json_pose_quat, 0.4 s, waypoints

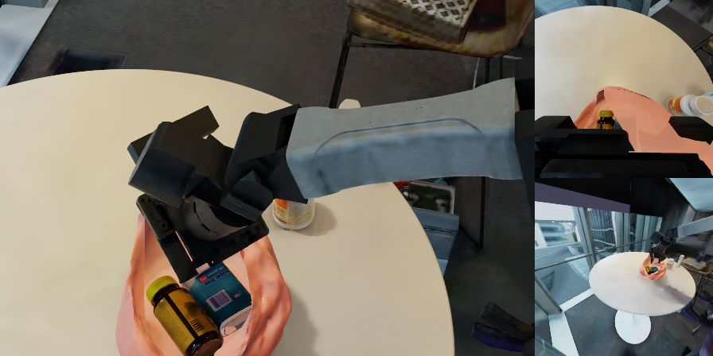R 507 52 98, 48 -31 -82, -52 -85 2, 60. Camera 240 508 818, 26 -62 -74, -92 -39 0
{"arm": {"position": [0.507, 0.052, 0.098], "rotation": [0.091, 0.918, -0.256, 0.288], "gripper": 0.060}}

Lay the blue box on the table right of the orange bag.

{"arm": {"position": [0.505, 0.045, 0.050], "rotation": [0.108, 0.923, -0.250, 0.273], "gripper": 0.063}}
